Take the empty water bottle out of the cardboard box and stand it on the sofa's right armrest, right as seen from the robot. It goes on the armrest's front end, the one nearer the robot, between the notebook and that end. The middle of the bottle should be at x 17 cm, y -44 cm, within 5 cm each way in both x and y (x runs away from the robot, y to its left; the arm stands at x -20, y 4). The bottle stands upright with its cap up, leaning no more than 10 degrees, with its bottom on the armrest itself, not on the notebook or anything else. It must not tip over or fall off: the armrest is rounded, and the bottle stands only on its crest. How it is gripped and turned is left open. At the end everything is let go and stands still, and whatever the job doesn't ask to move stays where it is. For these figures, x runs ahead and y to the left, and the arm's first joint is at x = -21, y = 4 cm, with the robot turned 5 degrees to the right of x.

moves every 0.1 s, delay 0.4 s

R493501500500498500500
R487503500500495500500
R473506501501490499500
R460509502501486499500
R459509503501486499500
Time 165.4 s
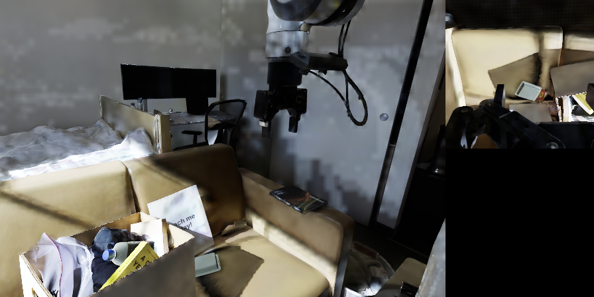C516 R535532385502600501419503442088e604450288

R455510505500485498500
R452510507500484498500
R453509508500485498500
R451511508500484498500
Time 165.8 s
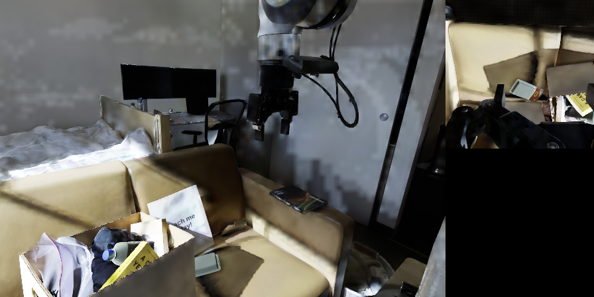C516 R529534384503600503424504436088e603449290

R450512508500483498500
R453511508500484498500
R452512509500483498500
R451513510501482498500
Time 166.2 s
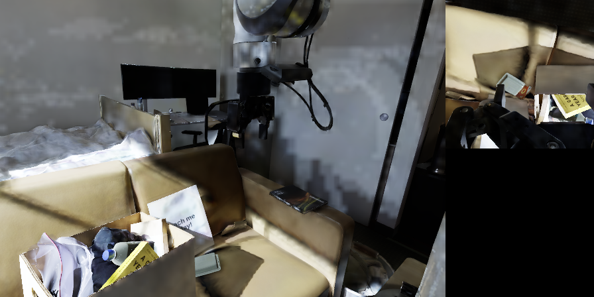C516 R517538384504600504434506425088e597446297

R454513510501483498500
R453515511502483497500
R452516511502483497500
R454515511502483498500
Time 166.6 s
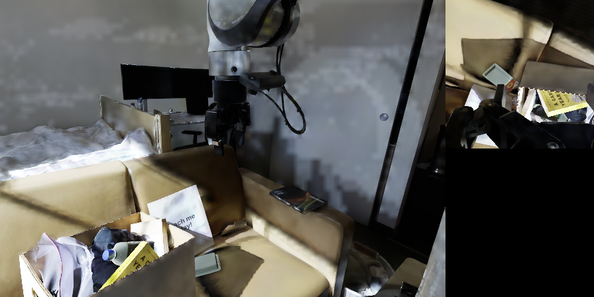C516 R506542384504600504444506417088e591445304

R452516511502483498500
R452518511502482498500
R454517511502483497500
R453519511502482497500
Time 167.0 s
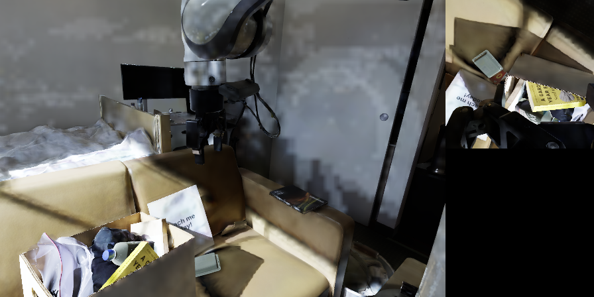C516 R492547384505600506460508409088e581445312

R451520511502482497500
R453519512501483498500
R453520512501482498493
R452522512502481498493
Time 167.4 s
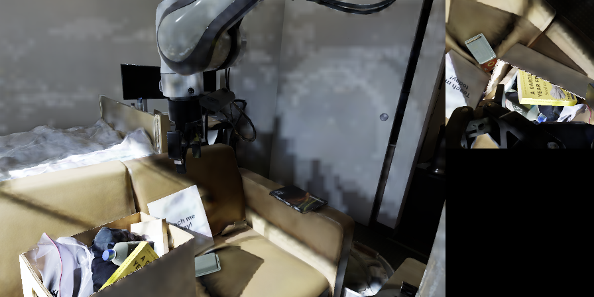C516 R480553385506600508475509404087e572446319

R454521512502482498495
R453523511502481498500
R452524511502481498500
R454522511502482499500
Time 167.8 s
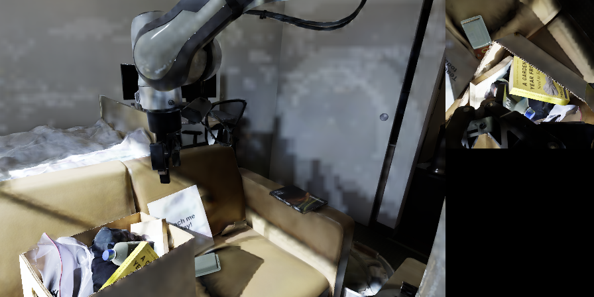C516 R469559386506599510491510401083e563449326

R454524511502481499491
R453526511502480498491
R456525511502481498493
R455527511502480498500
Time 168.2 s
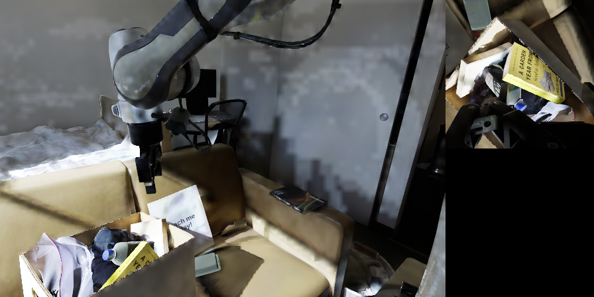C516 R458566387506599512509511401080e554454332

R454529512502478499500
R459525511502481499500
R460528511502480499492
R459530511503478499492
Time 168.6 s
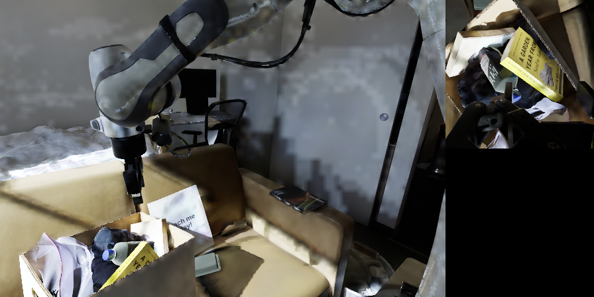C516 R449573388506599513524511404071e546460336

R464524511503481499494
R464528510502479499500
R463531511502477499500
R470523510502482499500
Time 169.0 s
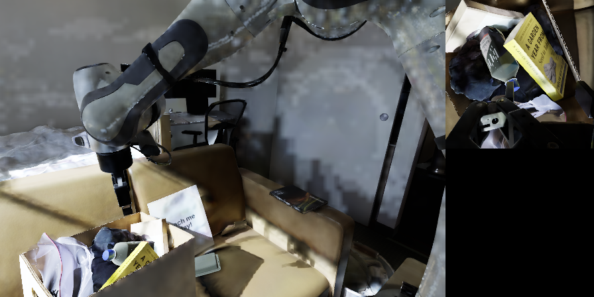C516 R438582389505599515545511411066e538468341

R472525510502482499500
R474524509503481499500
R476519509503484500500
R479519508502485500500
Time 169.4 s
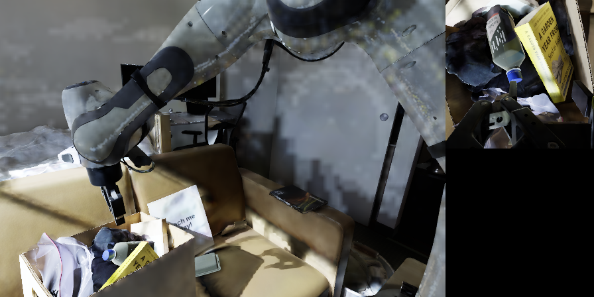C516 R431591390504598517562511422063e532476344

R481517508502486500500
R483514507502487500500
R485512507502490500500
R486510506502493501500
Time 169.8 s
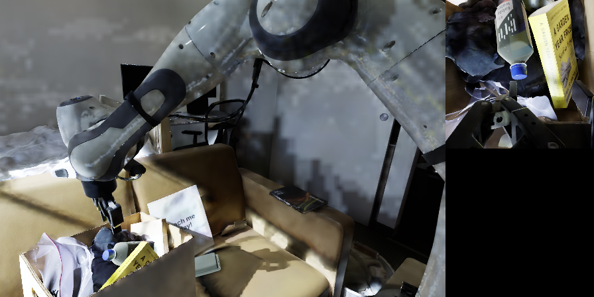C516 R426598391503598518573511433063e527483346

R487509506502496501500
R488508506502497501500
R489506506502497501500
R489506506502497501500
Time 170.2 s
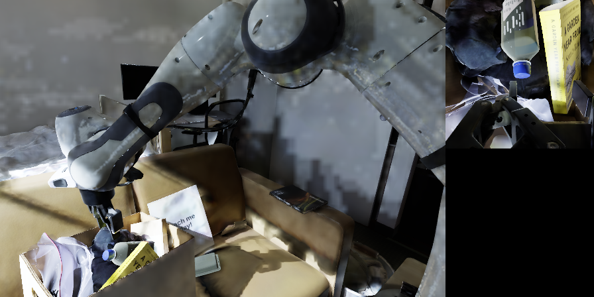C516 R424603391502598519580510441063e525487347

R489506507502498501500
R490504507
R491502506
R491500506502498501500
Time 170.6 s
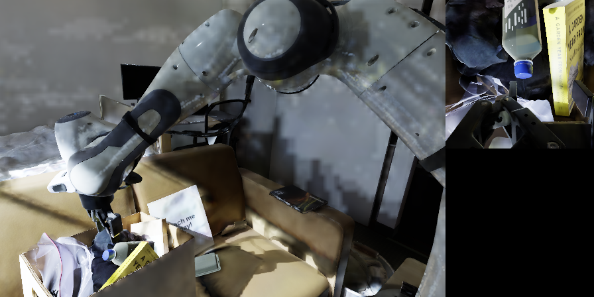C516 R423606391502598519581510442063e524489348

R491499506502498501500
R492498506502498501500
R492498506502498501500
R493499505
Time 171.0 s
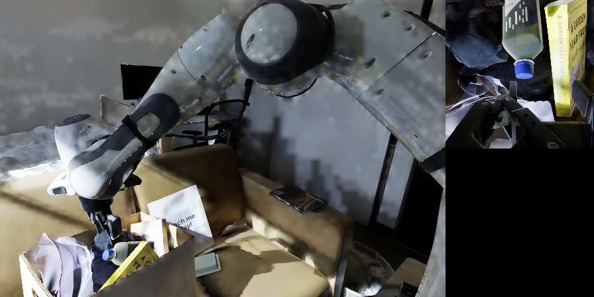C516 R423608391502598519581510442063e524490348

R495500504
R498501503
R499501502
hold
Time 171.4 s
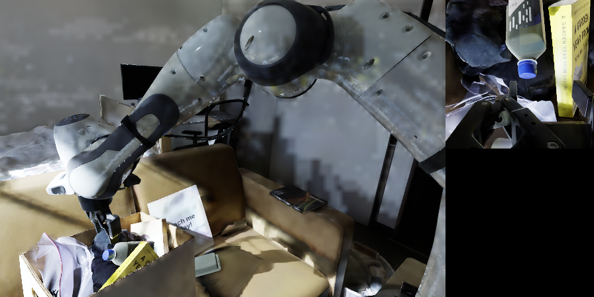C516 R421607392501598520581511443063e523491348

hold
hold
hold
hold
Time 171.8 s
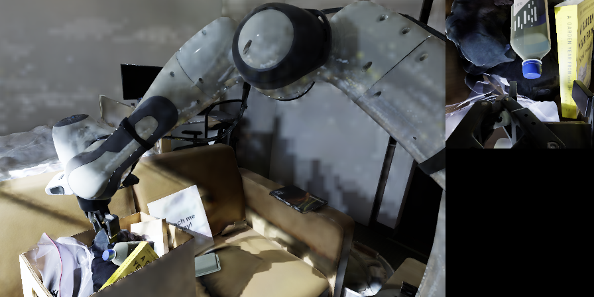C516 R420608393500598520582511444063e523492348

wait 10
R500504500
R498510501
R496520502
R493530503
R492536505
R490537506
R491528506
R491524507500501501495
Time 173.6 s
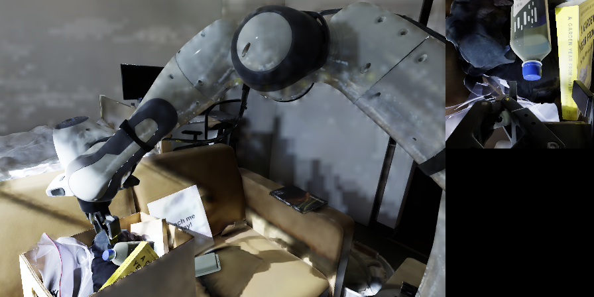C516 R420610393501598521582511444063e522493348

R492520507501501501495
R493517506501501501495
R494517505
R495515504
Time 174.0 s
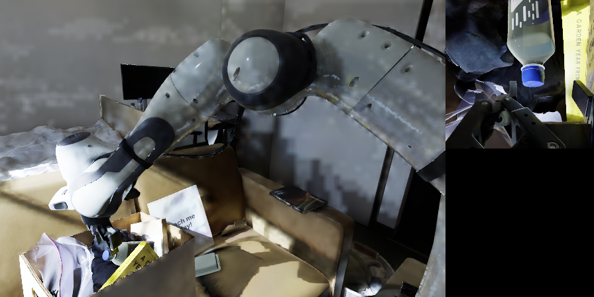C516 R420619394501598520582511444063e520499349

R495514505
R495511504
R496511504
R496512504
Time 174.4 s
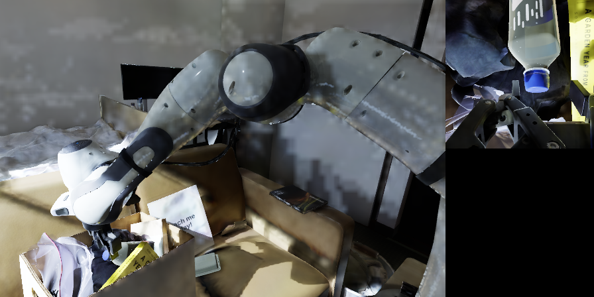C516 R419623395501598520582511443058e519503350

R497510504
R497509504
R497508503
R496506503
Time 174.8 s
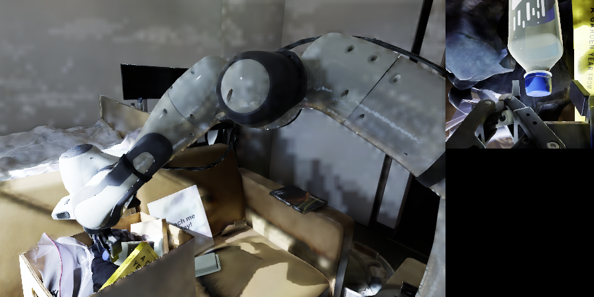C516 R419626395501598520582511443058e518505350

R496505502
R496504502
R497504502
R497504503500500501460
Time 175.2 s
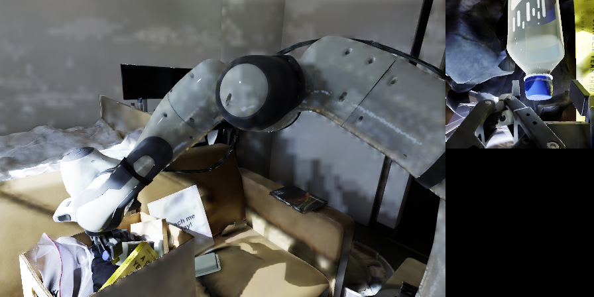C516 R419628396501598520582511443058e518506350

R497504503500501501460
R497503502500501500460
R498503502500501500460
R499502501500501500464
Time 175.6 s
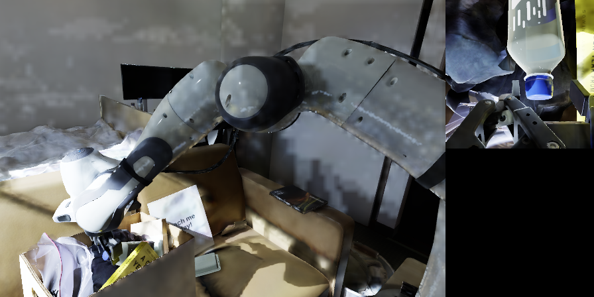C516 R419628396501598520582511443056e518507350

R502502499500500499470
R502502499500500499470
R502501499500500499470
R502501499
